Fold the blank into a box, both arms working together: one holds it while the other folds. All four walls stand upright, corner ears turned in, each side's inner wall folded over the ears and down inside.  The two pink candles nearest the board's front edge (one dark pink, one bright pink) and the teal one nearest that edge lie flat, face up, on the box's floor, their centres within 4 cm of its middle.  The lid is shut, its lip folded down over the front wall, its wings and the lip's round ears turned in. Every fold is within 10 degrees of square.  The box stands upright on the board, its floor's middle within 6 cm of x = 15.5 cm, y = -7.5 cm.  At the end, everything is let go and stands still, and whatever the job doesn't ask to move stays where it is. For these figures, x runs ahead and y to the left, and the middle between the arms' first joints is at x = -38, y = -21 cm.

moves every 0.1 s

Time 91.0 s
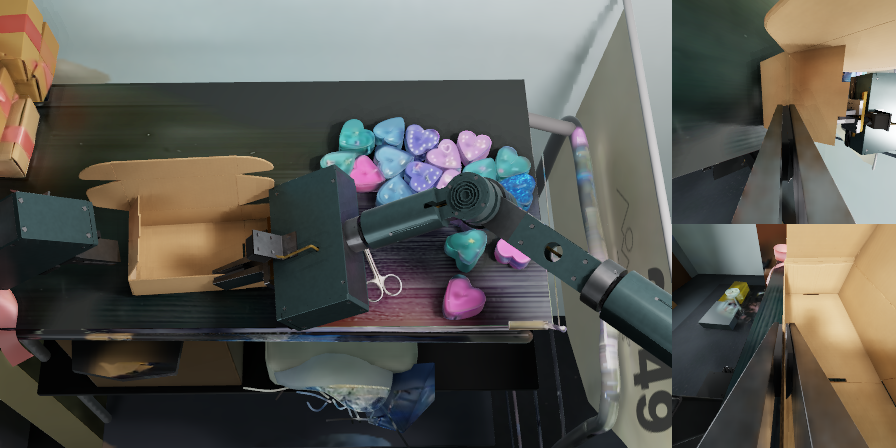C565 R469730339414550490490503599002e598683294 L442720343560575527577436507000e377701248

L515494502500499496500
L517503502500499497500
L517509500
L514513500
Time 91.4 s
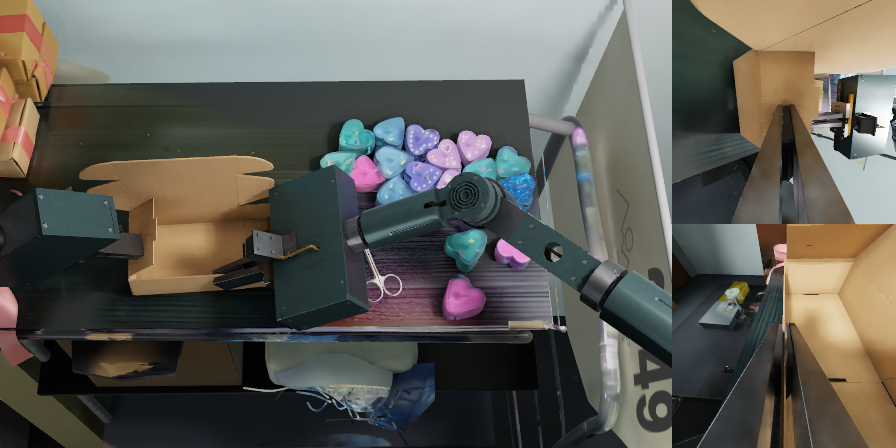C565 R469730339414550490490503599002e598683294 L449721344563573528574433507000e382702248

L510511500
L507508500
L503504500
hold
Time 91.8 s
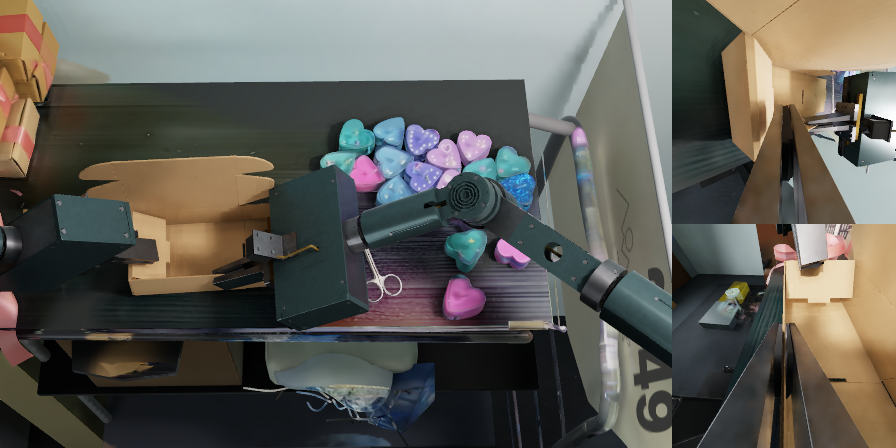C565 R469730339414550490490503599002e598683294 L451723344563573528574433507000e383703248

hold
hold
hold
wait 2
L500495500500500502514
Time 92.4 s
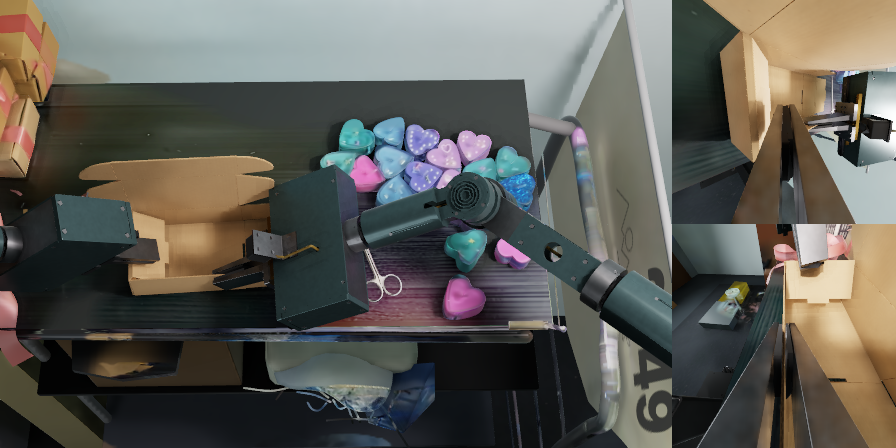C565 R469730339414550490490503599002e598683294 L451724344562573528575434507004e384703249

L499490501500501505506
L495489505501501519508
L491490509501500531510
L493491509501500532519
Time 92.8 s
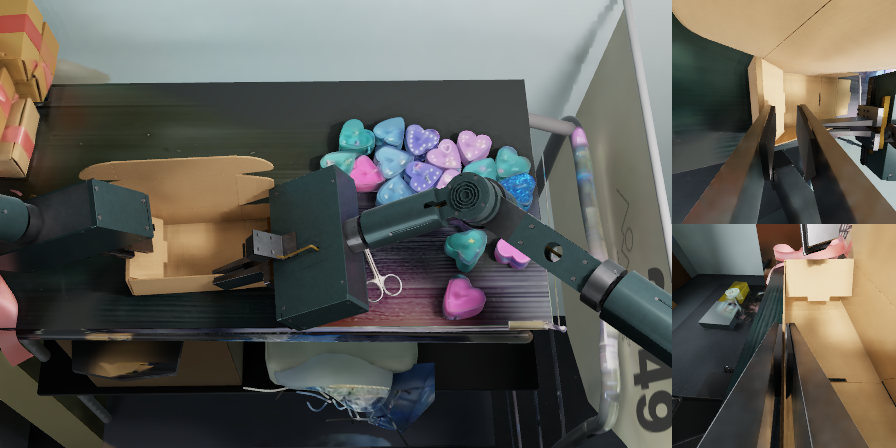C565 R469730339414550490490503599002e598683294 L448720346535590527592461507021e385699262

L494495508501501531516
L495501504500501526519e520487534
L496504503500500521514e520491523
L498512500500500513506
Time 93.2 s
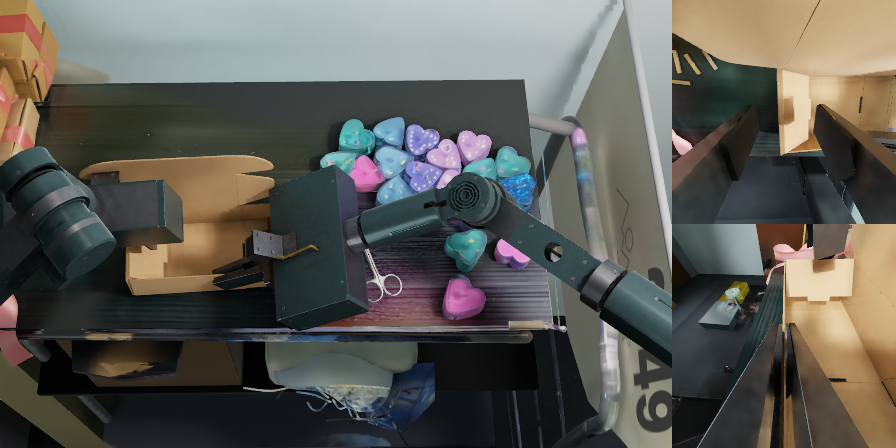C565 R469730339414550490490503599002e598683294 L446722347502597526600496507046e391694276

L500516501500501506500
L499518499500500503500
L500518499500500503500
R500500501500500500516 L500515499
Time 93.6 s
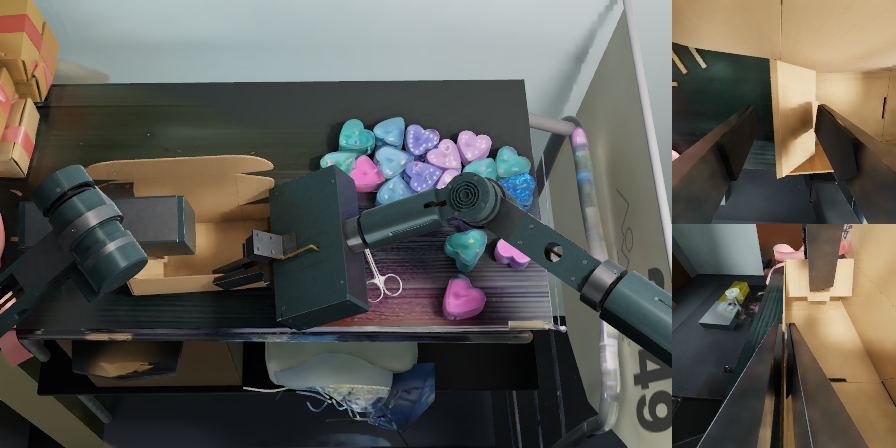C565 R469731339414550490490503599006e599682294 L446729347497597526600502506047e392695276

R500499500500500500516 L500510500500500502500
R511498500500500499507 L499504500500500502483
R522498501501501497500 L498501500500500502483
R538499503502501494500 L498500500500499501479
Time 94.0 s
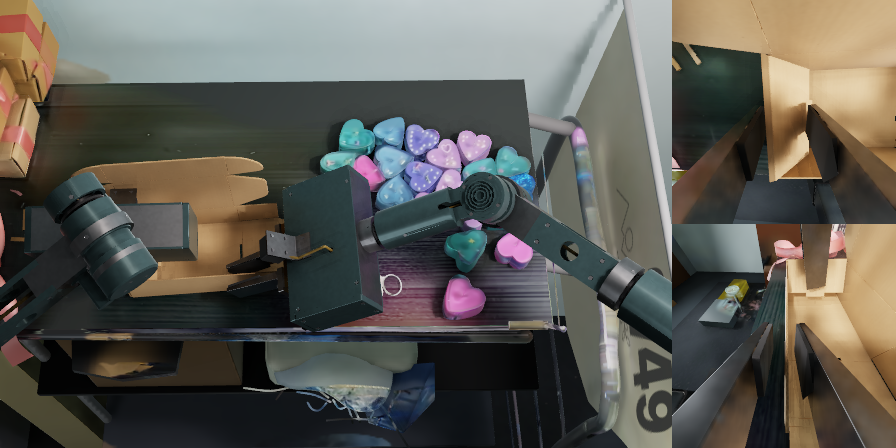C565 R473730339415552490491503600017e602682295 L445731347495597525600504506032e392695276

R550498503503501492500 L498500500500499501483
R547499500503502493495 L497500500500500502478
R540499496502501494495e534497493 L497500500500500502482
R517501488501500496491e516503492 Le505502498
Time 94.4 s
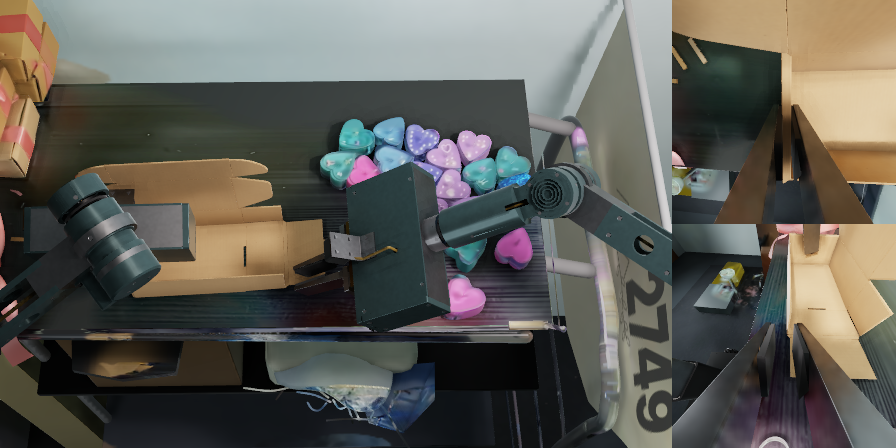C565 R492730339421561494493500600010e619679295 L444731347492596525600507507005e392695276

R495502483500501499492 Le505503497
R485502486500500500494
R484502494
R490501497
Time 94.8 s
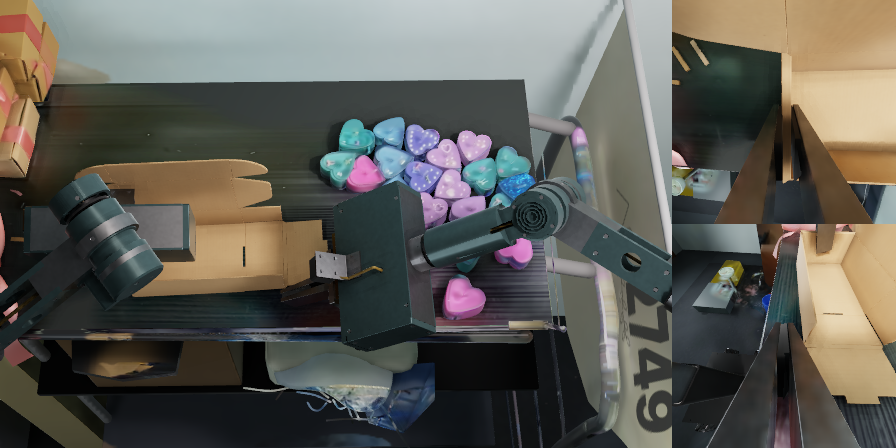C565 R487730334421561495493500600000e618681294 L444731347492596526600507507005e393695275

R497500499
hold
hold
R494500502
R489500504
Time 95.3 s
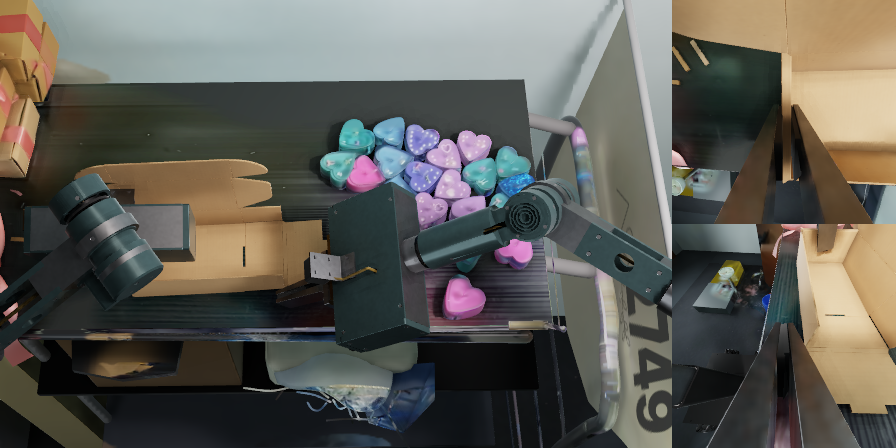C565 R486731334421562494493500600000e616681294 L444731347492596526600507507005e393695275

R490500511
R493499517500499500500
R494499521
R493499521
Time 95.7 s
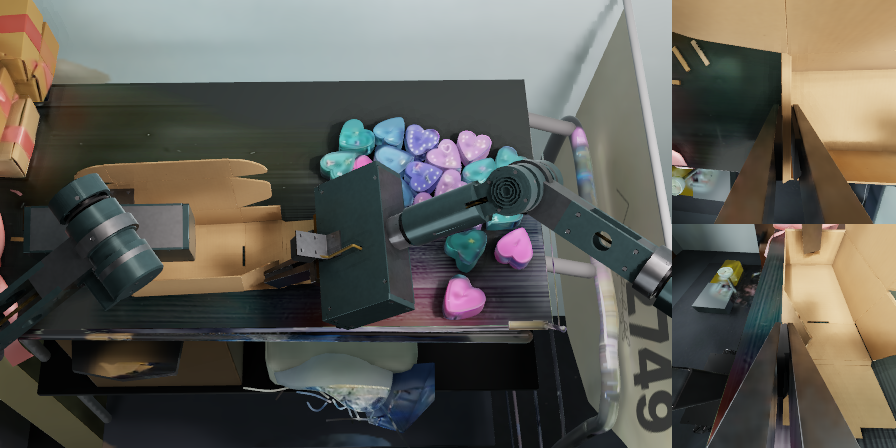C565 R483732341422562494493500600000e609680297 L444731347491596526600507507005e393695275

R489500517
R484499515
R485498509
R488498506
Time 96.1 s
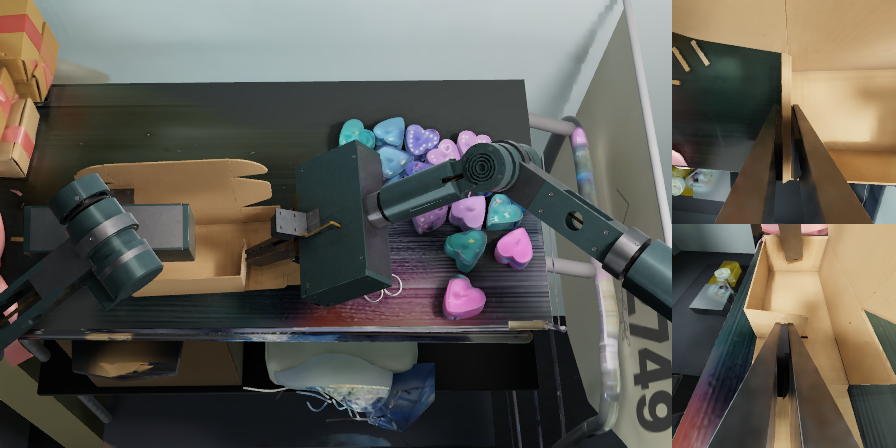C565 R477731346422562494493500600000e602678299 L444731347491596526600507507005e393695275

R493500502e490502499
R498500500e495503497
R508499503
R517498507
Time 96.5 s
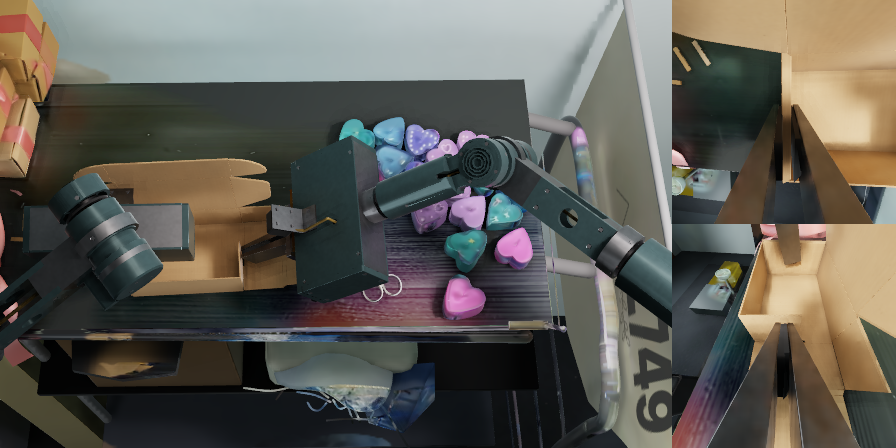C565 R478731347421562494492500600000e602679298 L444731347491596526600507507005e393695275

R526498513500508501500
R531497516501517502500
R529499516501525503500
R525500516500530503500
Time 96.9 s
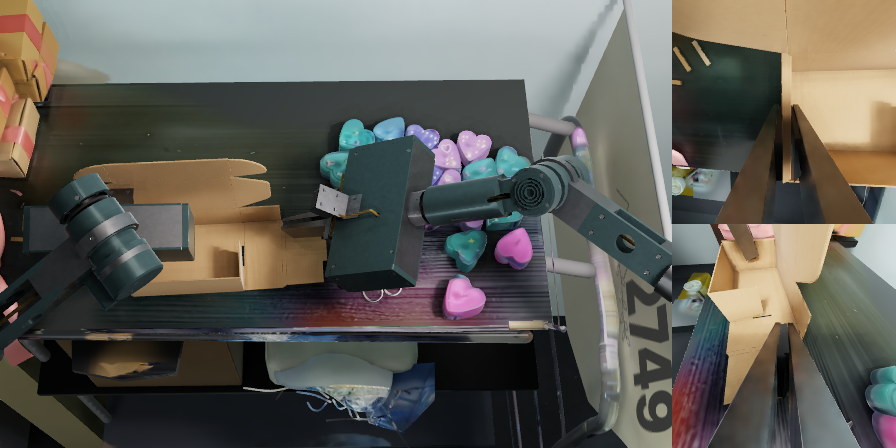C565 R489729355421559518522500597000e614682294 L444731347491596526600507507005e393695275

R514501519500519502500
R504501525500507501500e490507496
R489501525500504501500e475506501
R476500520
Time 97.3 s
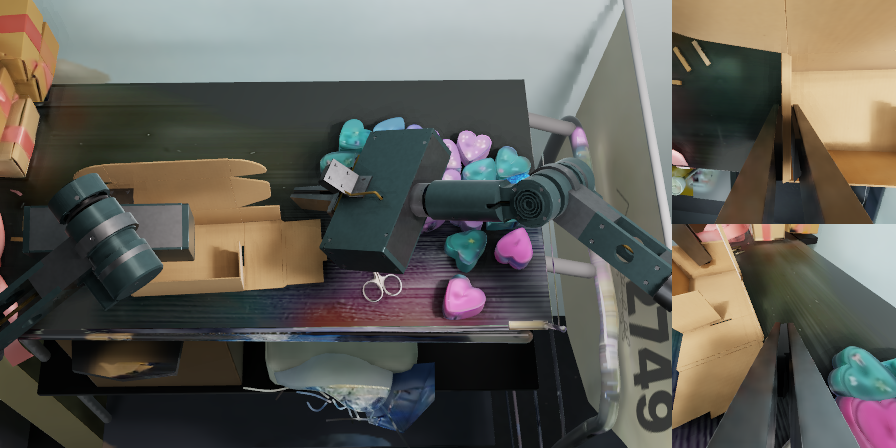C565 R488731365423558529536500593000e613684291 L444731347491596526600507507005e393695275

R472501510
R473499503
R484500491
R495500483
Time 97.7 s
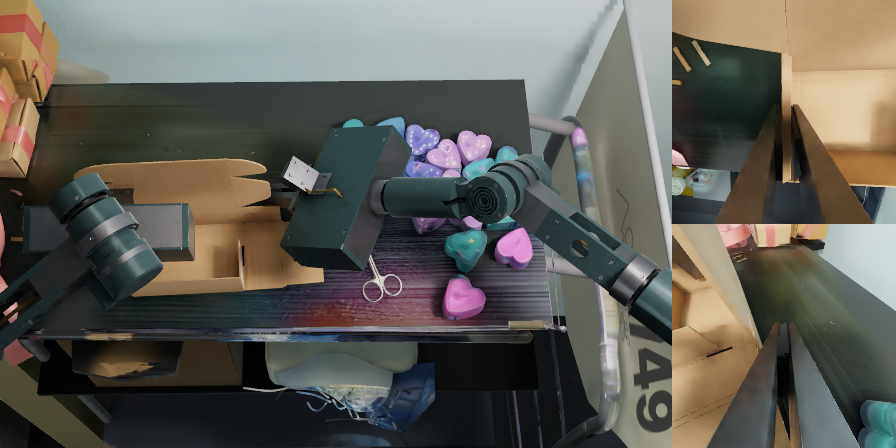C565 R479730364423557529535500594000e605684293 L444731347491596526600507507005e393695275

R500501479
R500502479
R494501481
R490501482e495508490
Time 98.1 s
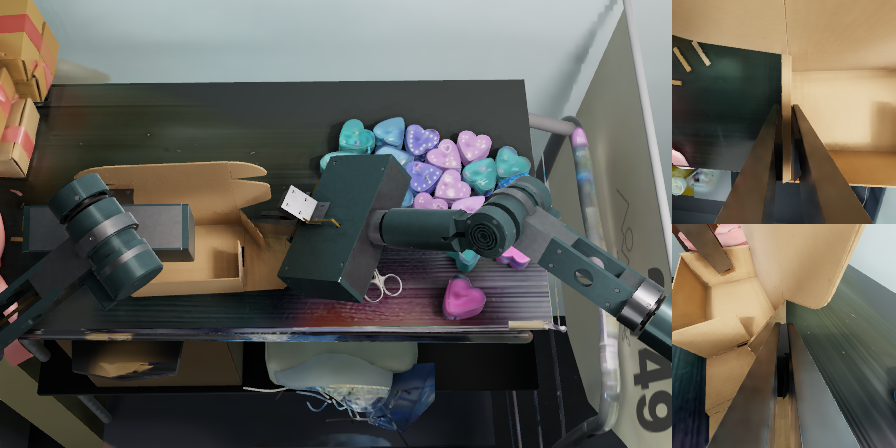C565 R479731356423557529535500594000e607686290 L444731347491596526600507506005e393695275

R490500488e492507492
R490500493
R494500496
R498500499
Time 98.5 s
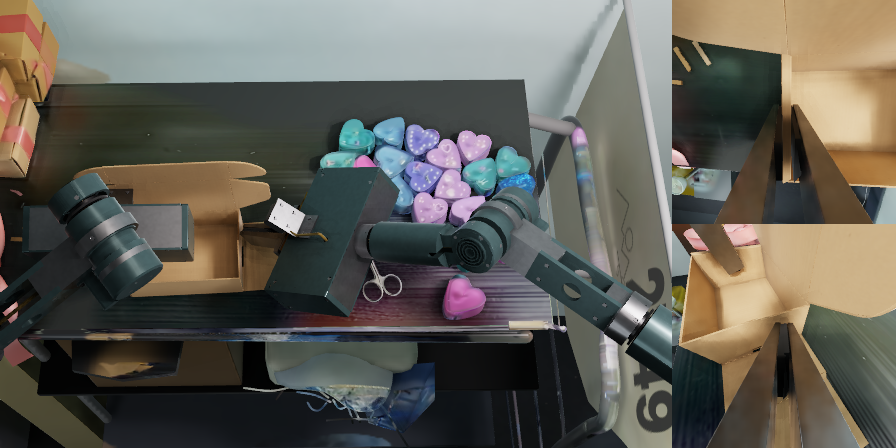C565 R476731353423557529535499593000e606687288 L444731347491596525600507506005e393695275

hold
hold
R507496496494499496500
R514493491488498492500
R526487489480501489500
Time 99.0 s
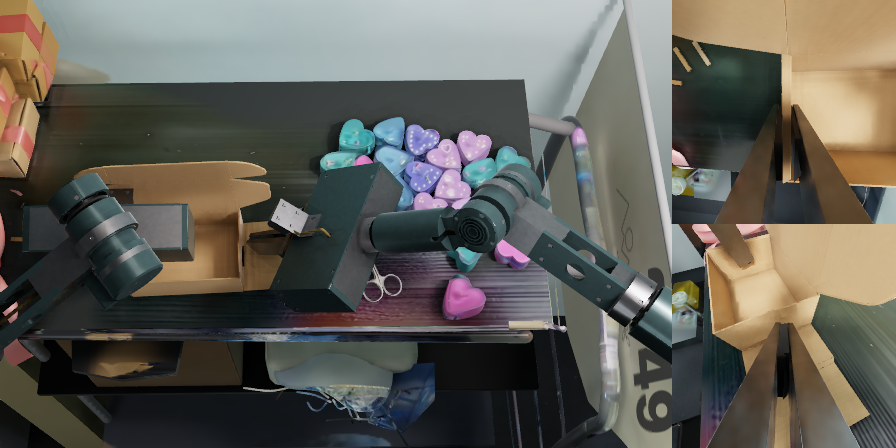C565 R480730349429567519534510593000e607685291 L444731347491596526600507506005e393695275

R535485486474505487500
R538485493477517494500
R539488498481528500500
R541494499482534502500e526516477
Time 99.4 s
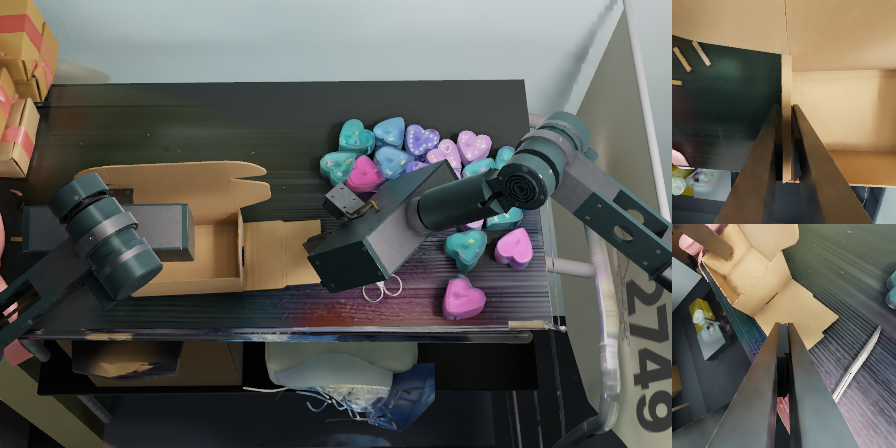C565 R494725346438577512557534575000e613681295 L444731347491596526600507506005e393695275

R541496499483537504500e523519471
R539495498485537505500 L502495500499500505496
R539496498485536504500 L503490500499500510496
R529497499489527503500 L508481502499501517496
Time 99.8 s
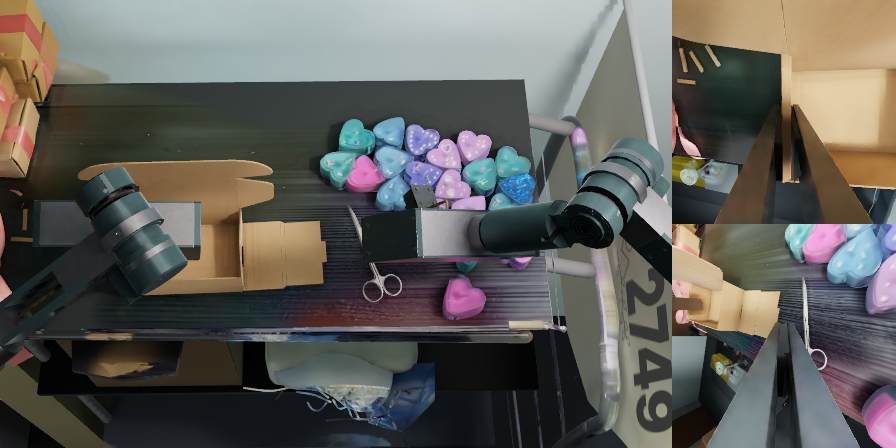C565 R512722346445579528584551520000e621688283 L444728346480595523598518507005e398693280

R519497499493517502500 L511475501499501524496e547483527
R509499499496508501500 L516472502499501526496e555479525
R503500500 L520474502499500525496
L521476503499501525496
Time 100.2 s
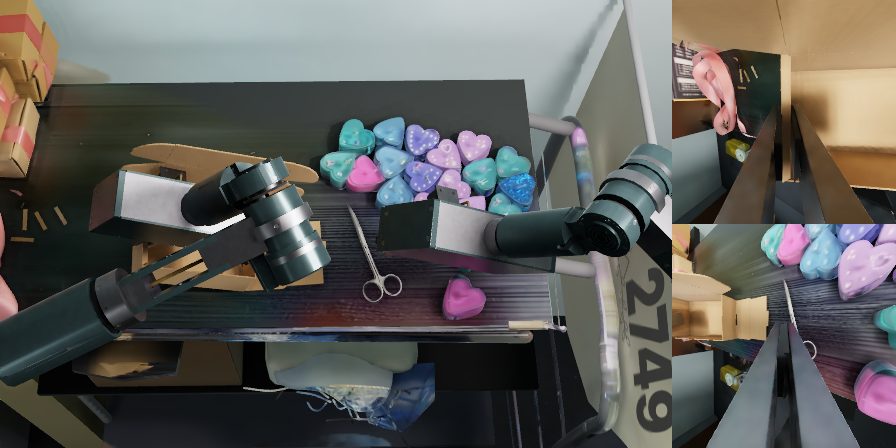C565 R516722346447580530584553507000e623689281 L450718347446582521584554506005e418684291

L522477502498501526496
L518483502499500520496
L513489502500500513496e533487498
L503498500500499502496e512502493
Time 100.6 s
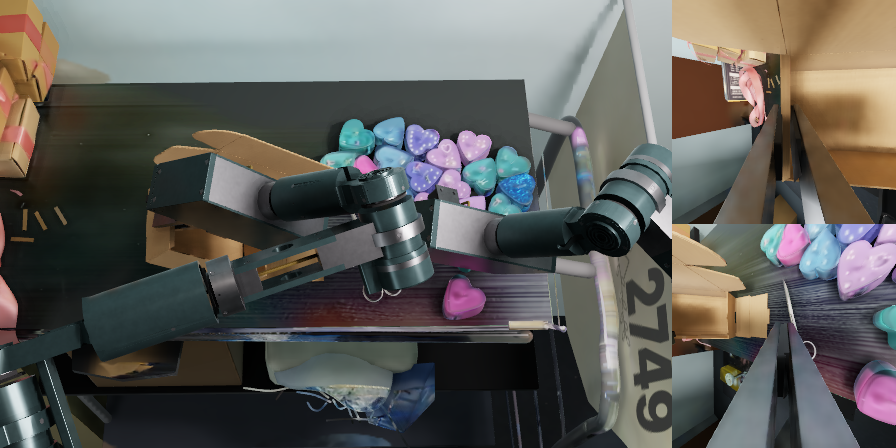C565 R516722346447580530584553507000e623689281 L456711348428566520568573505005e433676294

L496506498500497492496
L489514498502493482496
L487519498503491476496
L486524496504490474496
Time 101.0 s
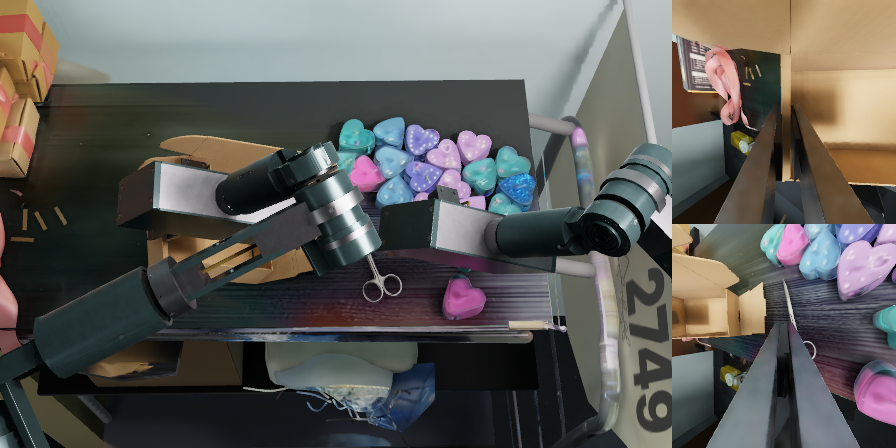C565 R516722346447580530584553507000e623689281 L453717347447583517585551515005e425683289

L488525495505489473496
R494503511500495500500 L490527494505490474496
R488506522500491500500 L493528494506490476496
R479510537500485500500 L495522494505492482496e470518476
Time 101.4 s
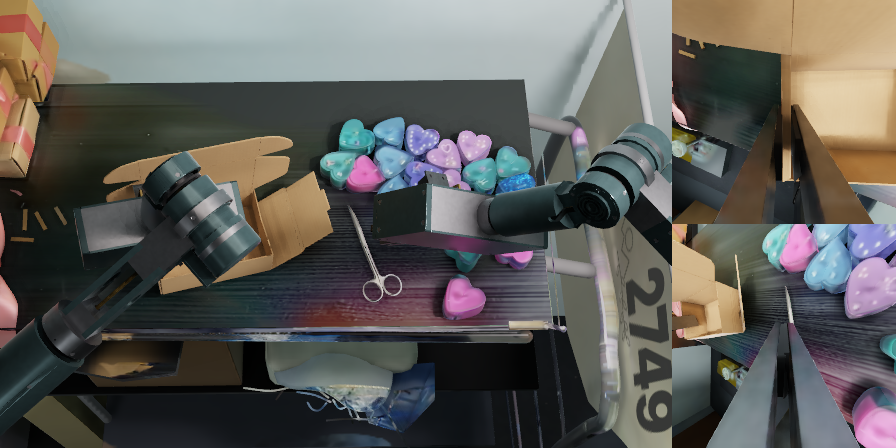C565 R513725352445580523584553516000e618687286 L450728345478596520594515531005e413695277

R471515545499480500500 L497515495503495488496e474511485
R463515530499486500500 L498506499502498495496
R456515509499492500500 L499502499
R457509494500496500500
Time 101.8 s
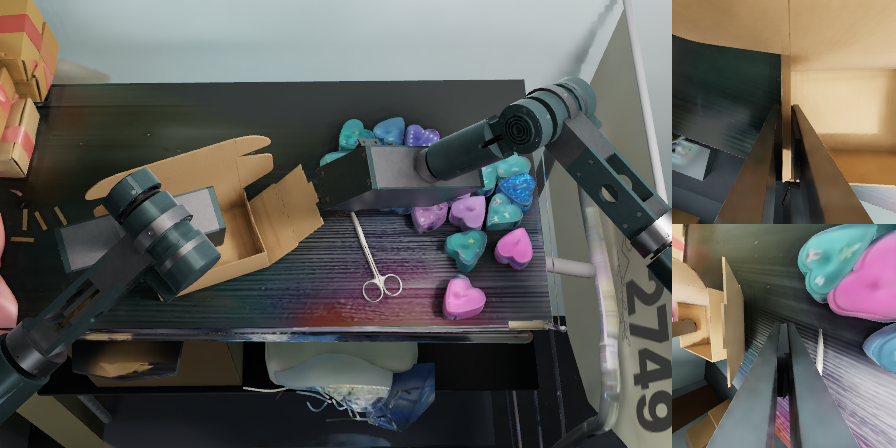C565 R497731361442581512580552530000e602682295 L449731345484596522593507535005e407697273

R463504489
R467499487499500504500e477506493 Le492497505
R472497489497500506500e481508491 Le491497506
R477496491497500507500
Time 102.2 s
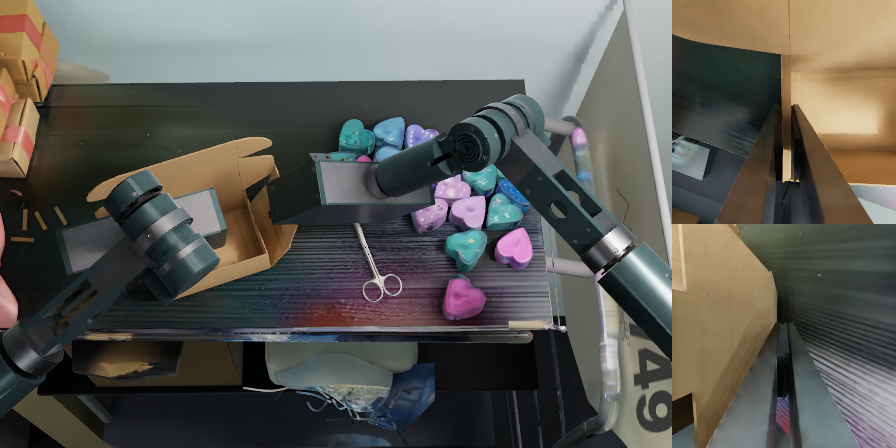C565 R484731357438577511576558529000e593684293 L450731344485596522593507535005e406697274

R481495493498499507500
R487497495498500504500
R491498496499500502500
R496498498
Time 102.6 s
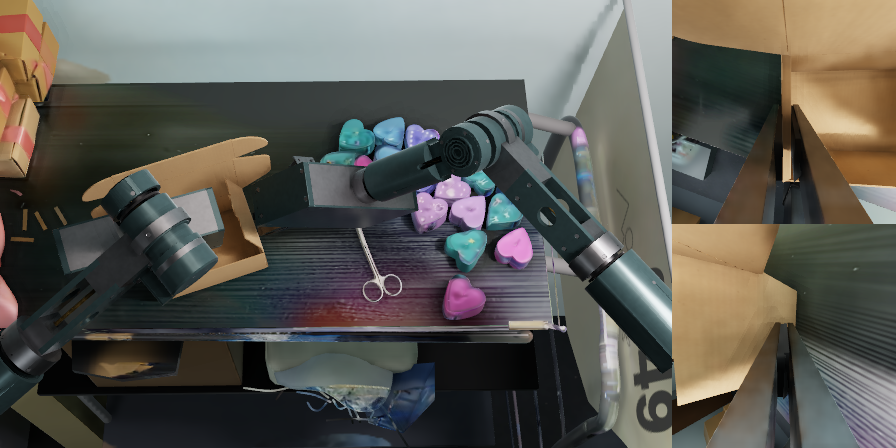C565 R480730355434574509573562528000e591685291 L449731345484596522594508535005e405697274

hold
R502495501499500503500
R505490502498500505500
R506483502497500508500 Le494498504
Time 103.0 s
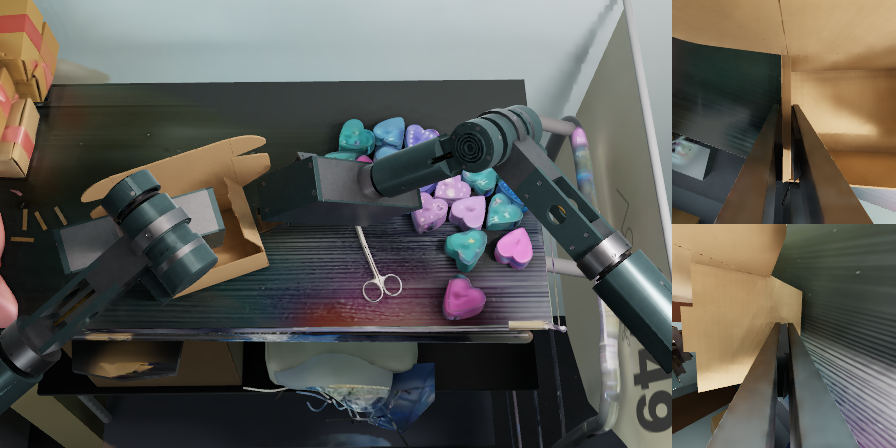C565 R480726355429570507569567527000e592686291 L449731344485596522593507535005e405696275

R506477502496500510500 Le494498504
R499480500496500510500
R492485498497501510500
R486495495497501508500
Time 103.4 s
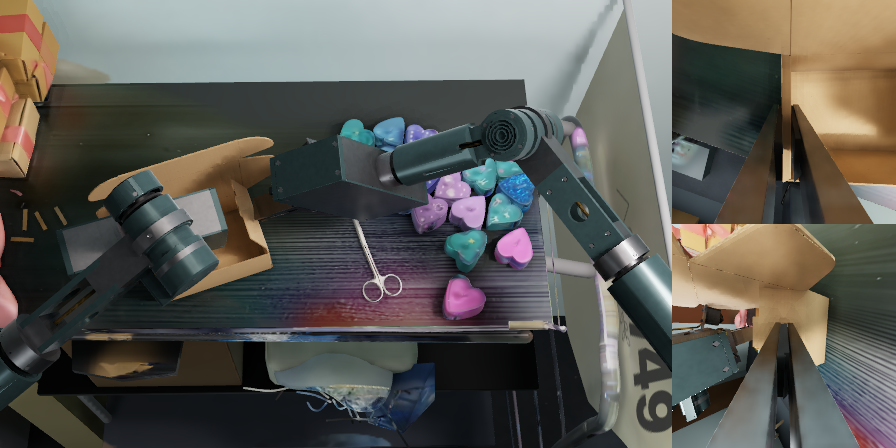C565 R479719355420560504559578522000e593687289 L450731344485596522594507535005e405696275

R484505494498500506500
R485510494499499503500
R488513494
R490510496e489503494
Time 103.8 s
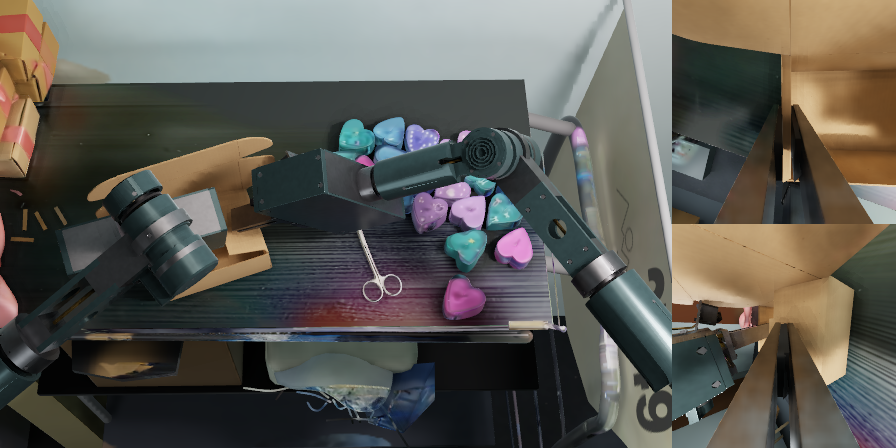C565 R473722353417556503555580522000e589689287 L450731344485596522594507535005e404696276

R493507497e491503495
R496502498
hold
hold
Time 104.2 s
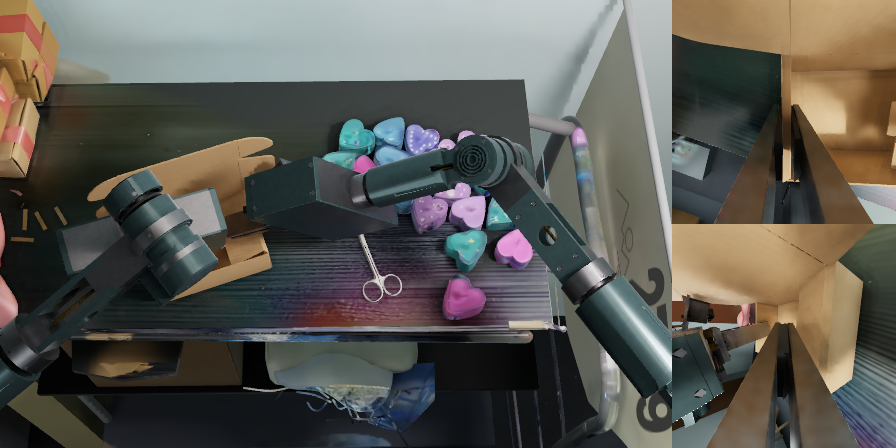C565 R472724351417556502555580522000e587689285 L450731344485596522594507535005e404696276

hold
hold
R500499500 L500500499500500500520
R500497501 L500499499500500500520
R500495500 L501493499500500500508
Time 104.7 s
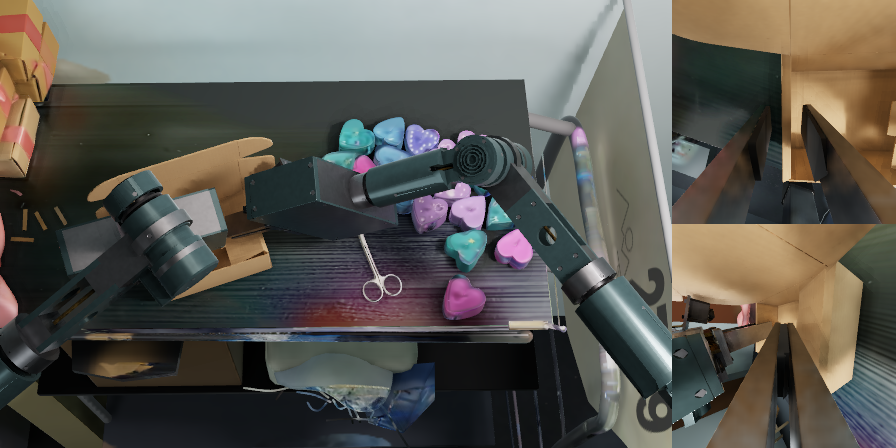C565 R472723352417556502555580522000e587689285 L449731344484596521593507535024e404696276

R500493500 L502486497
R500494500 L500478493499500499500
R500495500 L497473490
R501497500502501497514 L477483485497500497500
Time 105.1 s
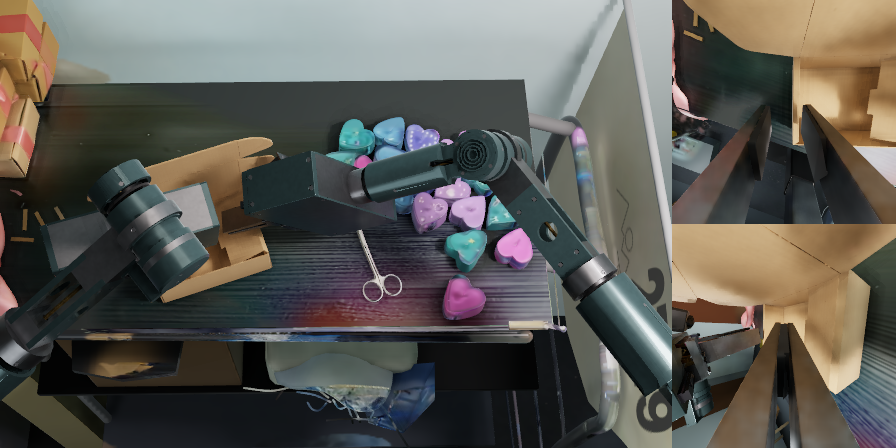C565 R471721351418557503556580522004e587689286 L448722340486597520594506534024e404695277

R501498501504502494506 L459494479494501494500
R501498502507502488500 L450496489491508489500
R502498502509503484500 L451493501489514484500
R502495502511503483509 L458489513492521484500
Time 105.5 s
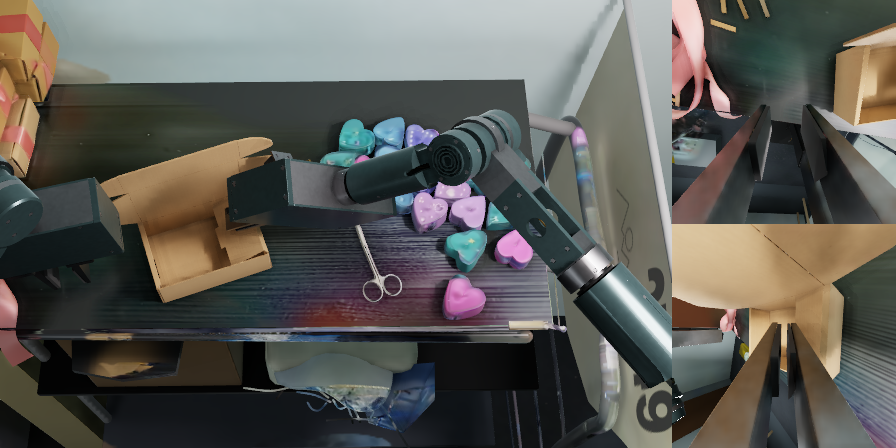C565 R473721353431571514571565528007e588686289 L430719337507600506598492517024e390696272

R501496501511502483510 L468486521496528484500
R501495502510502483509 L481488519504532489500
R501495502510503484506 L491490516512532494500
R501495502511503483508 L496493511514535496507e478495495
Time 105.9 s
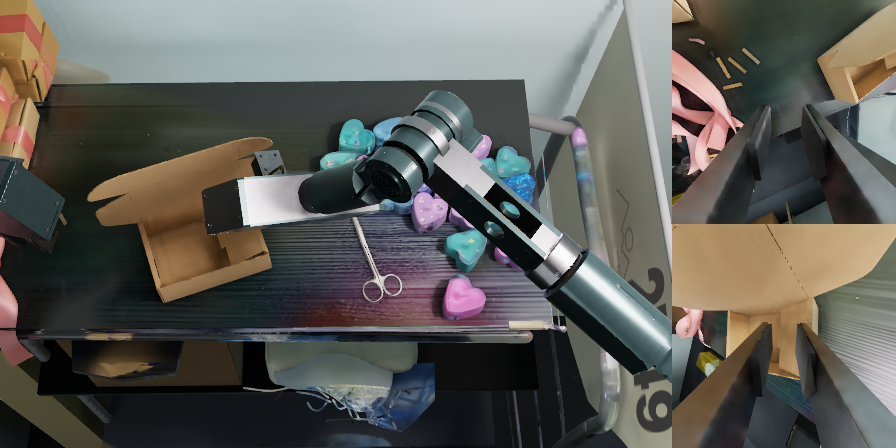C565 R475720354452583529586539532021e583681294 L423715344525597506592478467026e376691274

R501496501510502483506 L497493511516535496507e480495495
R500498501508501485511 L499492511516535495505
R502501501506501486510 L499493510515535496500
R502502501505500487513e484482510 L497493511515535497500
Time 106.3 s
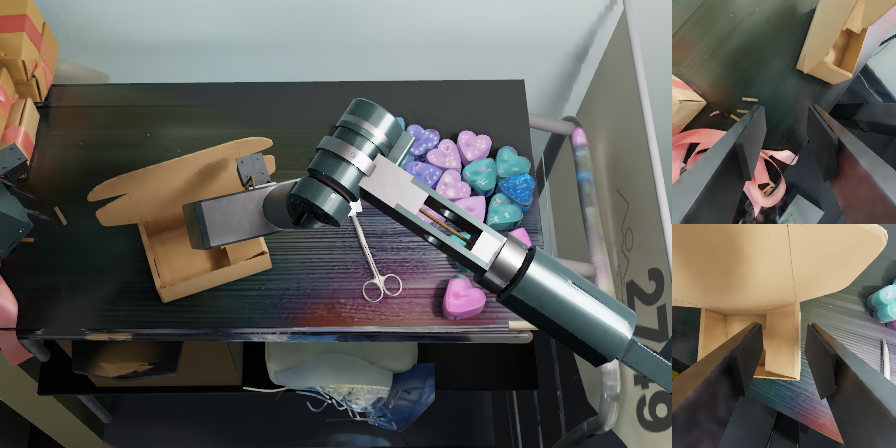C565 R476720354472587540593515534037e575674297 L424712349538592512558487420033e367688272

R501502501505499487510e484481509 L497493511515534496500
R503502502504500489507 L498494509511526497505
R500501500503500493505 L498496506508518498505
R500500500501500497500 L499498503504509499500
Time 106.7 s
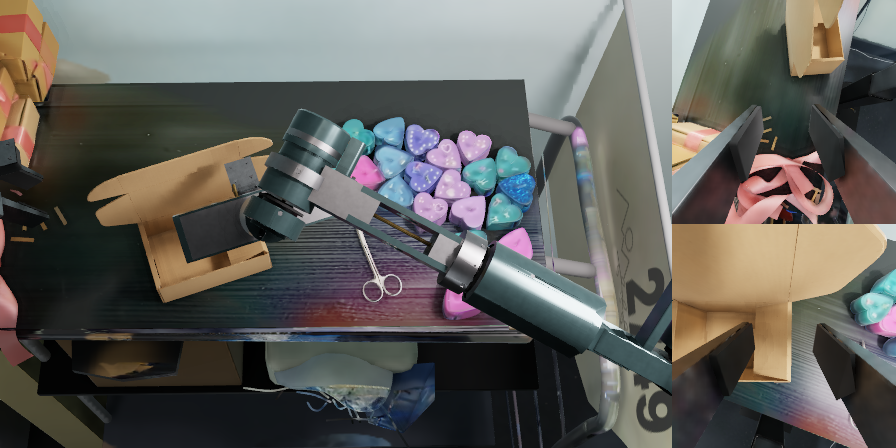C565 R477721355484588544594500535048e570669299 L423709352546588512526499404038e362684273

hold
hold
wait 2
R500504500
R500507500
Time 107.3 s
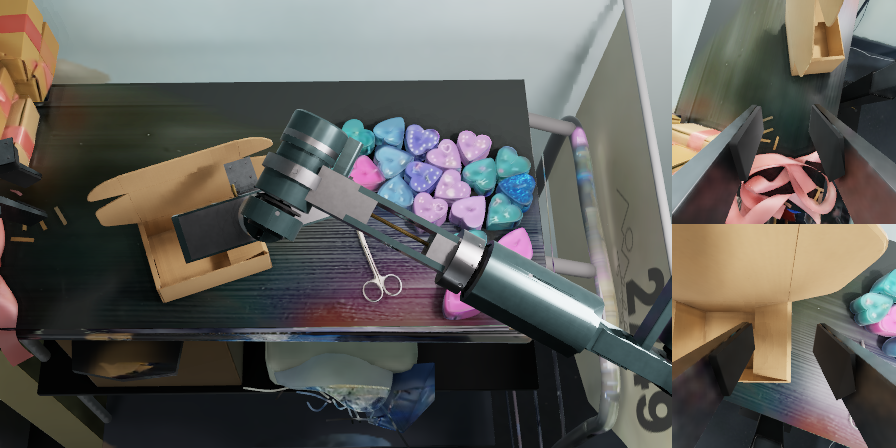C565 R477722355484588544594500534048e569669299 L423709352546588512526500403038e362684273

R499511500
R499515500
R499516499501500498500
R500516499501500497500
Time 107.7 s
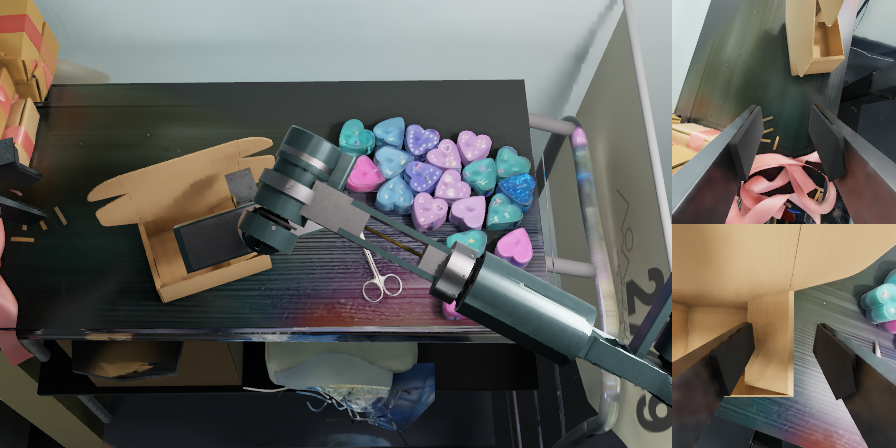C565 R477728355486588545594498534048e569670298 L423709352546588512526500403038e362684273

R499511499
R500508500500500499500e499496502
R501504500501500498483e499495504
R502500501501500498483
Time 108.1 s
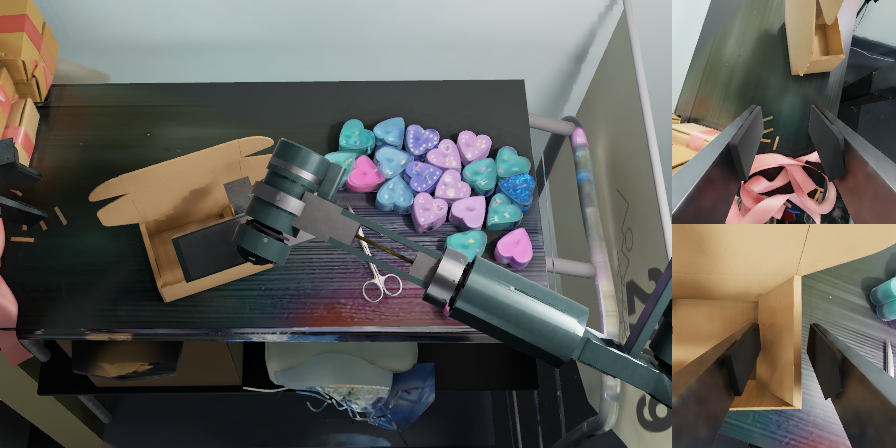C565 R477731355487588546594495535035e568670298 L423709352546588512526500403038e362684273

R501500501500500499478
R502500501500500499483
R502500501501500498478
R502500501501500498482
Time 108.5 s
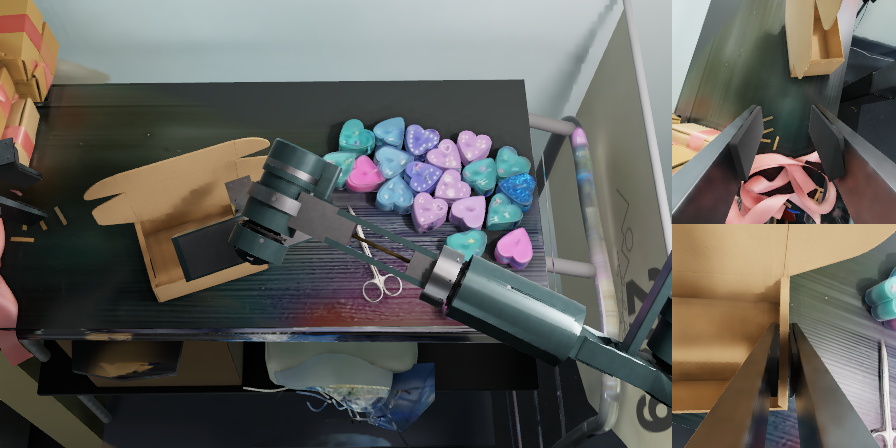C565 R477731355489588546594493534005e567669298 L423709352546588512526500403038e362684273

hold
hold
R503500502
R506500505500499500496
R511499511500498500496
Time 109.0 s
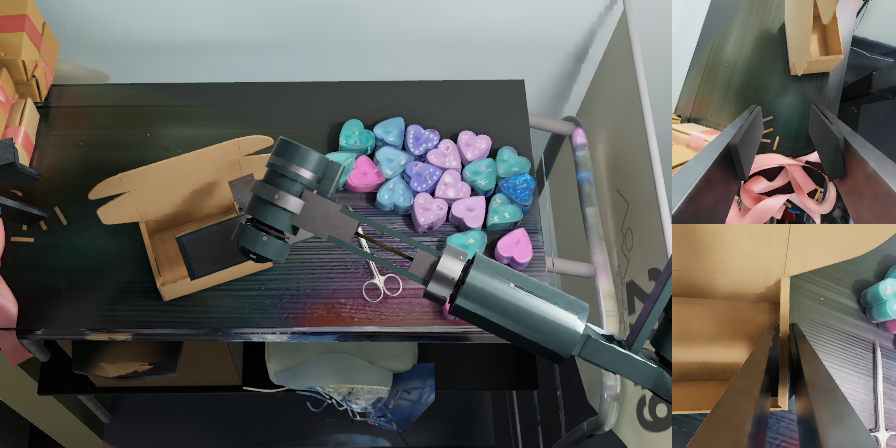C565 R479731357490588546593493535005e569669299 L423709352546588512526500403038e362684273

R517499516500497500496
R519499518
R519500517500498500496
R514500513
